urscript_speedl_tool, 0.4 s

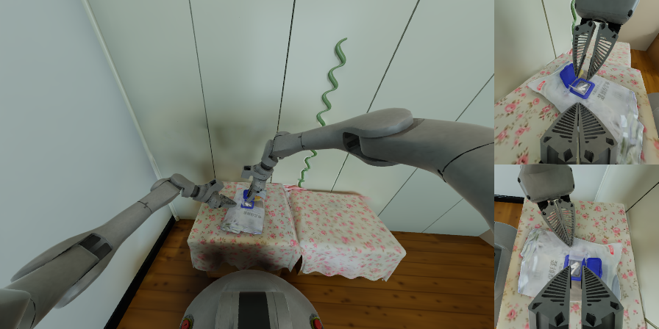R 15 576 554, -31 95 9, 3 -9 100, 25. L -67 615 536, 69 67 27, 37 1 -93, 0. Base. Camera 655, 0 54 84, 100 -1 0

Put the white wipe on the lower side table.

speedl(in_tool([0.014, 0.000, 0.021, 0.11, -0.20, 0.42]), a=5) # right
rq_move(206) # right
speedl(in_tool([0.000, 0.000, 0.000, 0.00, 0.00, 0.00]), a=5) # left
rq_move(255) # left
set_base([0.000, 0.000, 0.000])
